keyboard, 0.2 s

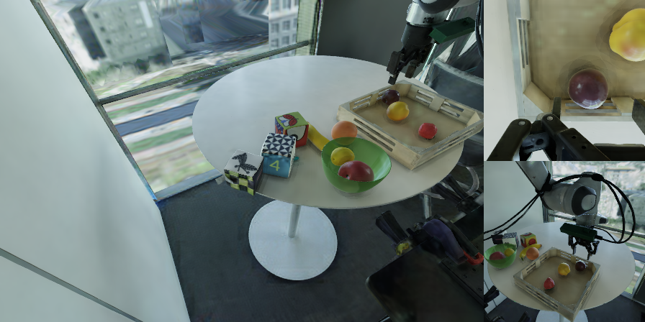R 486 397 725, 0 100 -2, -90 -1 -44, 73. Camera 496, -6 71 70, 100 9 0

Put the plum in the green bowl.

> a1 f18 w4
